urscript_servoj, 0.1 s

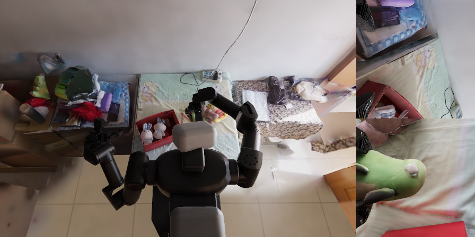R joints -73 -20 81 -68 46 -46 63, 526 -47 95, 22 7 -97, -13 99 4, 59. L joints 13 16 46 -133 -18 54 -80, 374 448 222, 75 -29 -59, -38 -92 -3, 92. Camera -187 48 1382, 46 1 -89, 0 -100 -1
servoj([-1.2689, -0.3576, 1.4213, -1.1810, 0.8082, -0.7983, 1.1044]) # right
rq_move(93) # right
servoj([0.2230, 0.2812, 0.7987, -2.3172, -0.3105, 0.9402, -1.3998]) # left
rq_move(0) # left

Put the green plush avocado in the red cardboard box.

servoj([-1.2792, -0.3571, 1.4217, -1.1887, 0.7978, -0.7994, 1.0999]) # right
rq_move(205) # right
